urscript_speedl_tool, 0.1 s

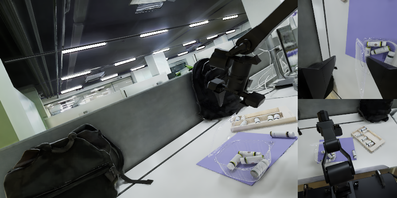R 261 185 626, -30 82 49, 43 58 -69, 62. Camera 398, -2 6 100, 93 38 0

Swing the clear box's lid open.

speedl(in_tool([-0.005, -0.052, 0.017, -0.14, 0.01, -0.01]), a=5)
rq_move(98)
